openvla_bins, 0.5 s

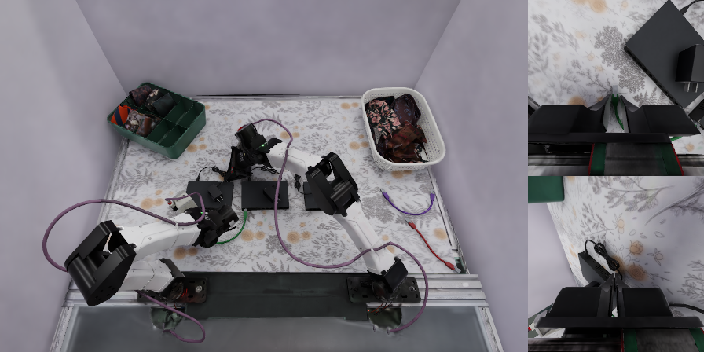R -130 4 1094, -68 25 69, 73 23 64, 0. L -215 172 990, -46 -7 88, 73 -59 33, 21. Camera 950, -2 -52 -85

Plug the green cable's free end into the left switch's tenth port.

128 128 127 127 129 127 0 128 128 128 128 128 128 0
